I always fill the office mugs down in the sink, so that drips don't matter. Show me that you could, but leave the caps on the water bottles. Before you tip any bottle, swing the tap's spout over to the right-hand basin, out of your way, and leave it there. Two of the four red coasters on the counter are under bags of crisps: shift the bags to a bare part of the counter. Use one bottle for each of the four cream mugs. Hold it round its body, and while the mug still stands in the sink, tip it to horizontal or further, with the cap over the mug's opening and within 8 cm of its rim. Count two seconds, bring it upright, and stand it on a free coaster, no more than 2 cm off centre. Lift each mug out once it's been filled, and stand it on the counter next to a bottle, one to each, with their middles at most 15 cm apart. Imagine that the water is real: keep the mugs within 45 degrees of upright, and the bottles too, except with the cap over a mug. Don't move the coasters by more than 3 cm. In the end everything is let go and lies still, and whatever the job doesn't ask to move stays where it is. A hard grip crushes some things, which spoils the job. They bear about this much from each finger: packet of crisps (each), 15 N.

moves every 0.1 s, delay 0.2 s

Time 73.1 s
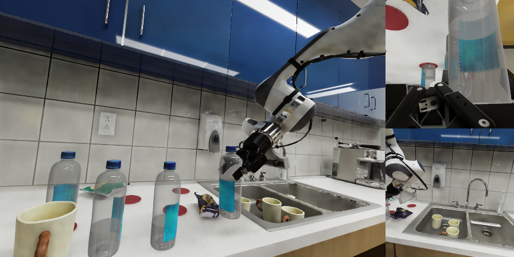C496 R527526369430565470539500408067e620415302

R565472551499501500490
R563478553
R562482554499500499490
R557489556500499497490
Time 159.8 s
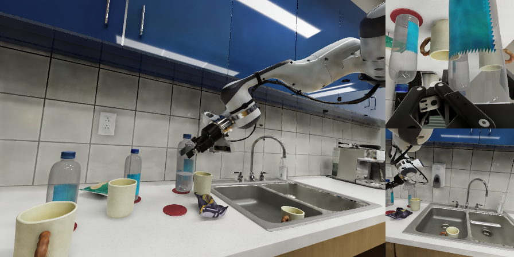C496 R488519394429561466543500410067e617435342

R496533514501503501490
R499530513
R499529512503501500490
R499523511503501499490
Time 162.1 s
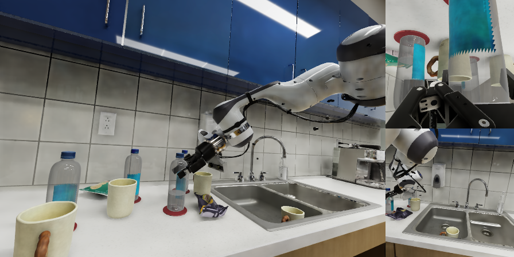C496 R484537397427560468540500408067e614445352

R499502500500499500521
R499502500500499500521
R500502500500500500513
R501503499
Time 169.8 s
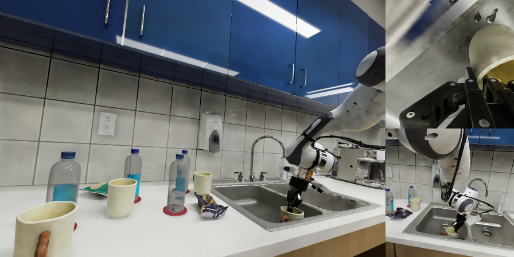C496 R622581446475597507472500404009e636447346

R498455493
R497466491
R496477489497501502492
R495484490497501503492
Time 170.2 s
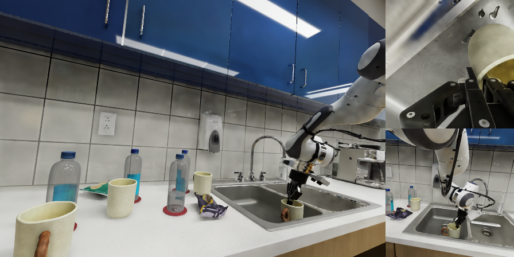C496 R623572448477597509473503404009e635444344

R495486491497501503492
R495486492498501503492
R497486494498501502492
R498488495
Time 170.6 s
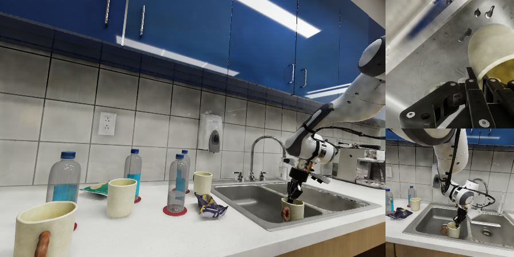C496 R623571447476597508473501404009e634442343

R499493497
R499497499
hold
R500503501
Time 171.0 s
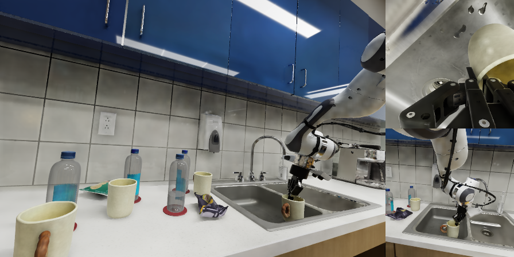C496 R622567445475597507472500404009e634440341

R500503502
R501502502
R501502503
R501502503
R501502503
R501502503
R501502503
R501488503
R501474503
R500450502
R500428500
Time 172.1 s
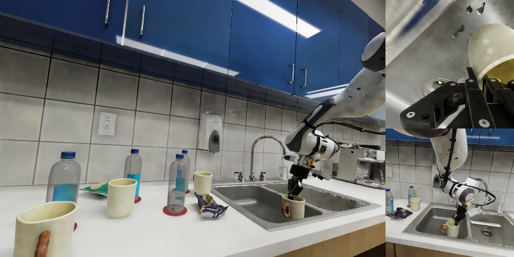C496 R622566445475597507472500404009e633439340

R493415493
R487411487500500500492
R470429474500501500492
R456449462500502500492
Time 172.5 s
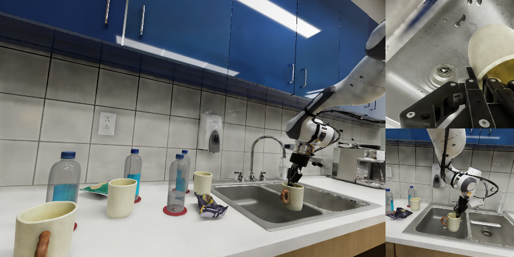C496 R621549447474596508471500404009e630433335

R442470449499504499492
R435482441498506498492
R434486439499508497492
R435486441501509495492
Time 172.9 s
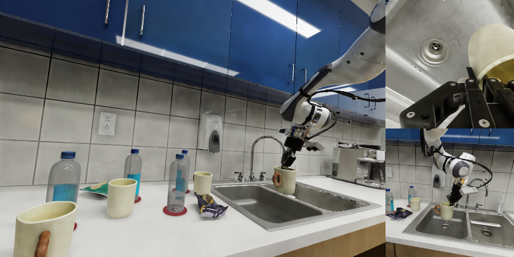C496 R607533440471595508470499405009e620423325

R436485442502510494492
R437485443502511493492
R438484445502511493492
R439484447503511493492
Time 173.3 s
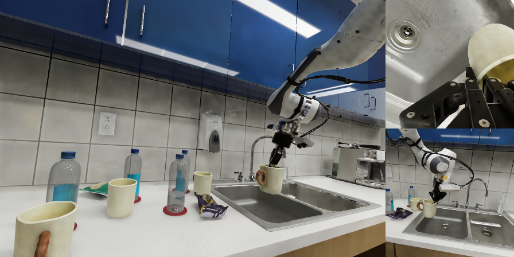C496 R583530424470595507465495407009e606416312

R439484449503511494492
R439484451504512494492
R438484453504512494492
R437484455504512495492
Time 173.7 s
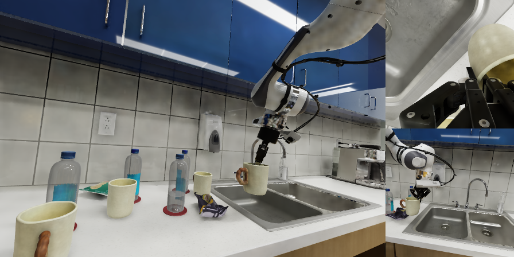C496 R561528407473596507457495410009e592413297

R435486457504513495492
R433487460504513496492
R430490464504515497492
R427492469504516498492
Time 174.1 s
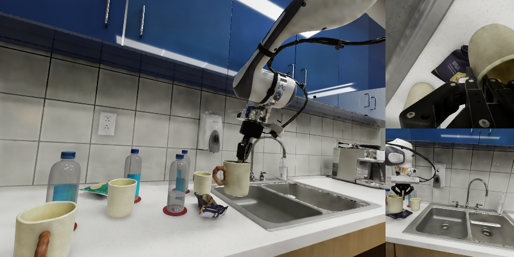C496 R540525392478597508449496414009e583414282

R423496476505519499492
R419498483505520500492
R418504495505523501492
R422508506505524502492
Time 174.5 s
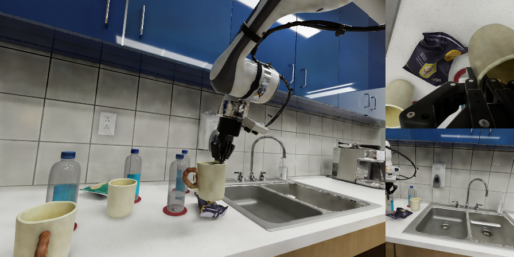C496 R518526380482598512436498423009e577417274

R443504513504518503492
R455511517503513504492
R463518518502510505492
R472522517502507504492
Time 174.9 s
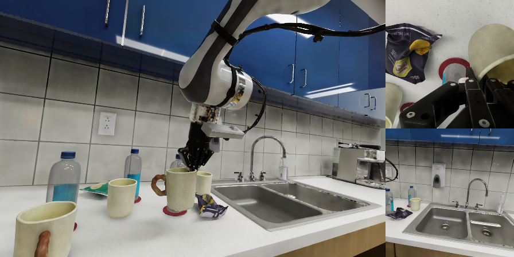C496 R499533376488598518422502438009e569420277

R478521513503505504492
R482511512503503504492
R484503511504502504492
R485497510504501504492
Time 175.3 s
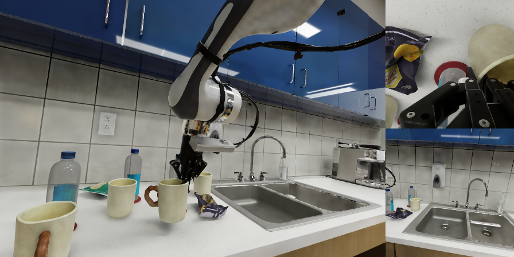C496 R495543377489598518418501443009e562423282

R485494510504500504492
R486493509504499504492
R487493509504499504492
R487494509504499504492
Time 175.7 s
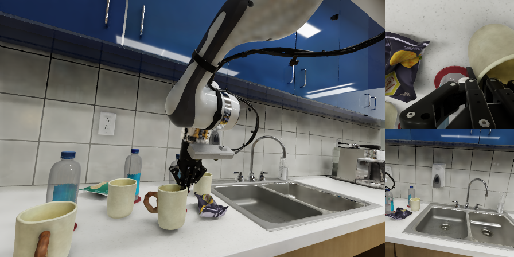C496 R495547377489598518416501445009e559424282

R488495508504499504492
R489496508504498504492
R490496508504498504492
R490496508504498504492
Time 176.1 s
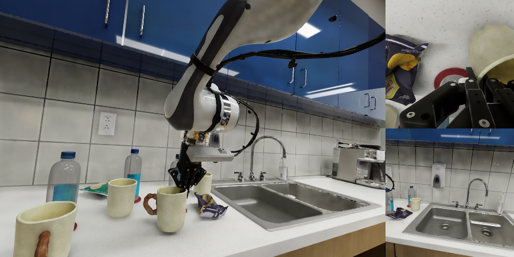C496 R495549377489598519416501446009e558425282

R491497507503498503492
R491497506503498503492
R491496505503498503492
R492496504503498502492
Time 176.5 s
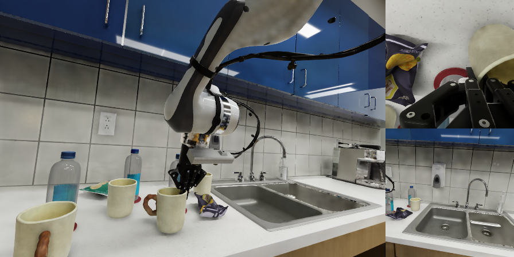C496 R495549377488597519416500446009e558425283

R492496504503498502492
R492496504503498502492
R492496504503498502492
R493496504502498502492
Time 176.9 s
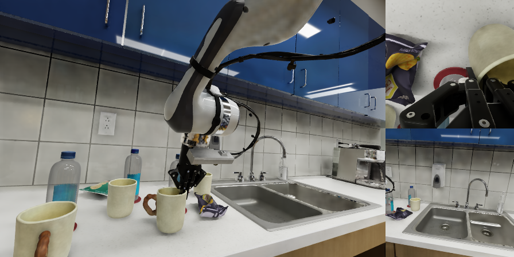C496 R494549378487597520416500446009e558425283

R495496503
R496496503
R497496503
R497496502
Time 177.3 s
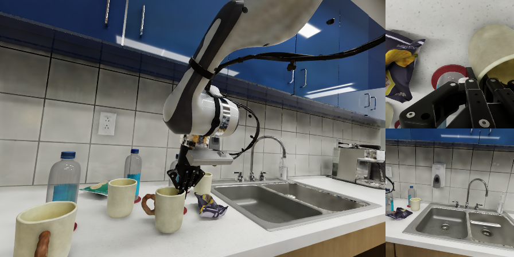C496 R493550378486597521417501444009e558425283

R497496502
R497496501
R497496500
R497496500
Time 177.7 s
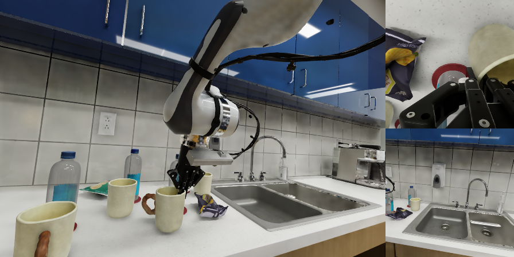C496 R493549378486597522417501444009e558425283

R498497500
R499498500
hold
hold
hold
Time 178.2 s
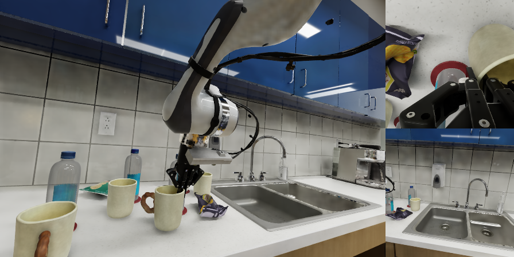C496 R492549379485596522417500444009e558425283

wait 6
R501501499500500499531
R501501498500500499531
R501500499500500499530
R502501498500500499521
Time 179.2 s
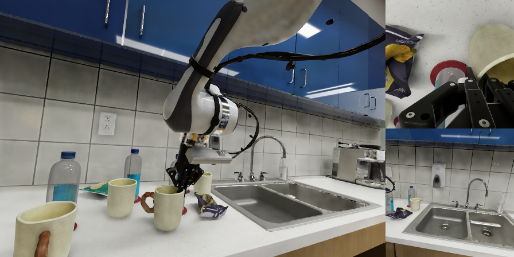C496 R492548379485596522417500444015e558425283

R502487497500500499511
R502473497
R499454495
R496441492
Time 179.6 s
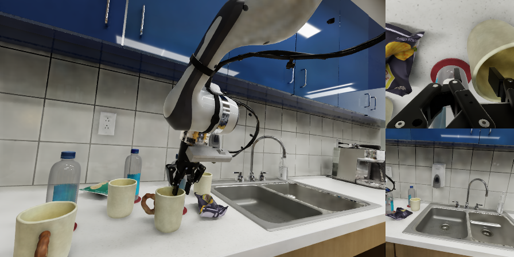C496 R492546379485596522417500444040e559424283

R481450481499500500500
R467464471499499499500
R451486459500497499500
R441499453501497497500
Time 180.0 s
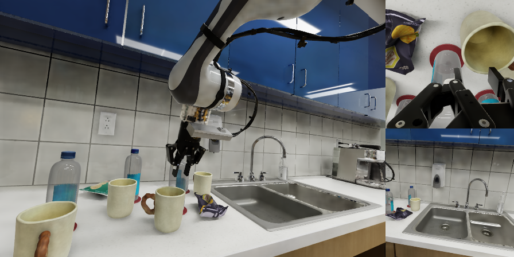C496 R489531377483596521419498442040e566421279

R434508449502496497504
R431513450503497496500
R430516454504497496507
R429519457504498496500
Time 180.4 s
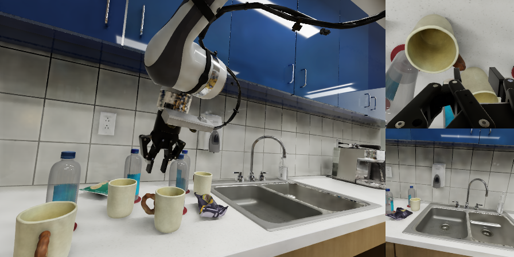C496 R471528361480597517423495436042e565422276

R432520461504498496508
R434520463504499496500
R445519472504500497505
R454518480503500497500
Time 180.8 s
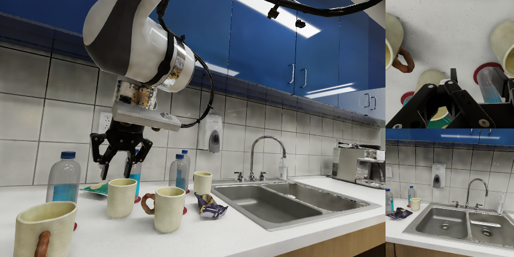C496 R451530344480597516428496431050e557428270

R471516492502502498500
R483513500502503498500
R491510505501503498500
R495509504501503499500
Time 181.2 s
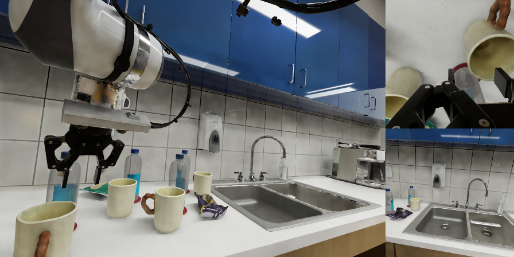C496 R439532336480596517430499429054e550435266

R495509503500503499500
R496509502500503499500
R496509501
R497507501
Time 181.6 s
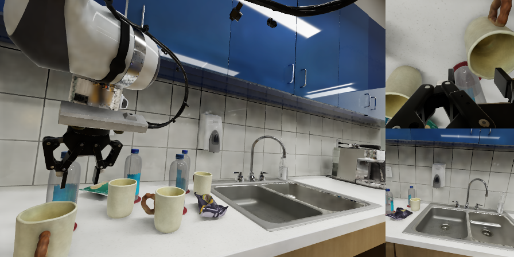C496 R438532337481597518429499429054e548437265

R498504501
hold
hold
R500497499
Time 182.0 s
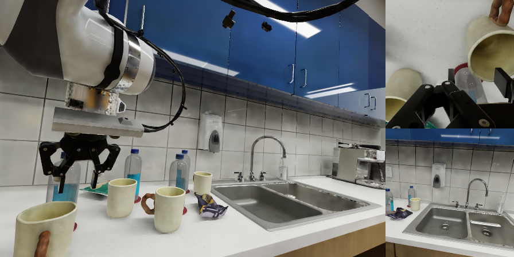C496 R437535337482597519428500431054e546438265

R501497499
R501498499
R502499499
R502499499
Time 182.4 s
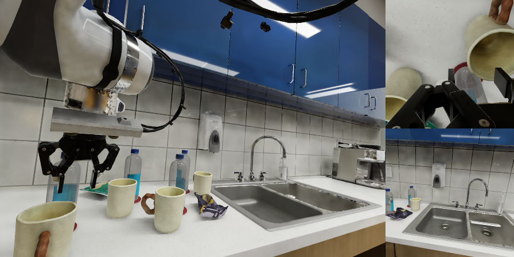C496 R437535337482597519428500431054e546439265

R502499499
R502499499
R502499499
R502508499
R502517499
R502530500
R501541501
R500541504
R498538507504498501500
R497526507504498501500
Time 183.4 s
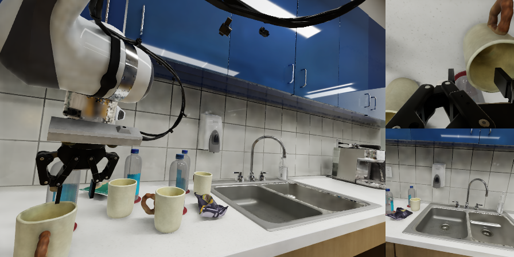C496 R438541335483597516427498432054e545440265

R497516507504498501500
R497509506504497502500
R496505506503497502500
R496505505503497502500
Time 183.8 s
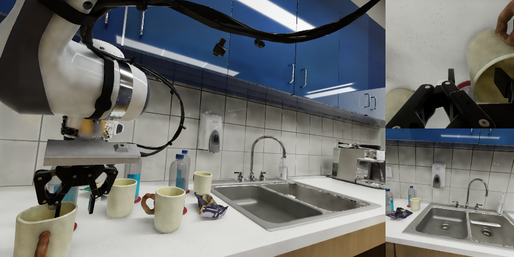C496 R438548336484597517426500432054e542443265

R497506505503498502500
R498506505503498501500
R499506503
R500504502501499500460
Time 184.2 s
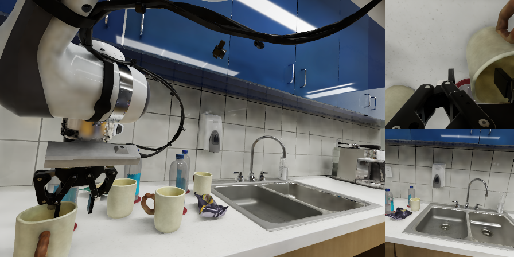C496 R437548337483597518427499431054e542444265

R500502501500500500460
R500500500500500500460
R500499500500500500460
R500499499500500500469
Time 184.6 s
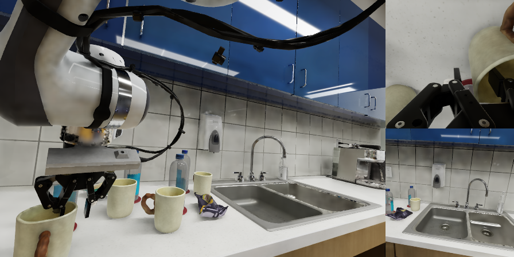C496 R437550337482597519428501431036e541445264

R500499499500500500479
R500499499500500500488
R500499499499500500492
R500495500499500500492
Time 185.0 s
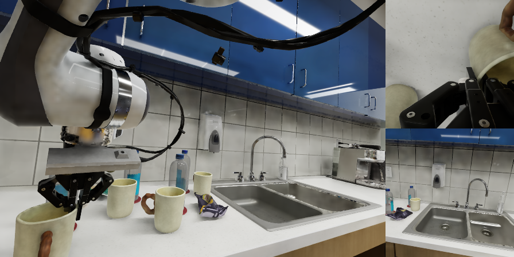C496 R437550337482597519428501431008e541445264

R499490501499500500492
R498488503
R496486506
R494487509
R493488511
R492492510
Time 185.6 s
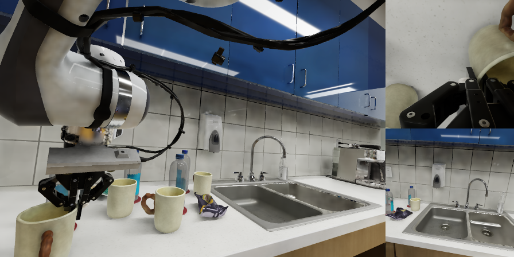C496 R437550338482596519428500431008e541445265

R492496507
R493499503
R493501501
R493499499
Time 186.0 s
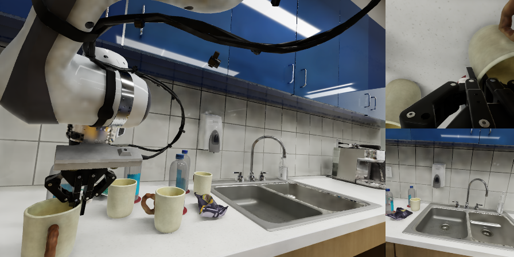C496 R437549341482596519428500431008e540445266

R492497499
R493497499
R493497499
R494497500
R494497500
R495497500
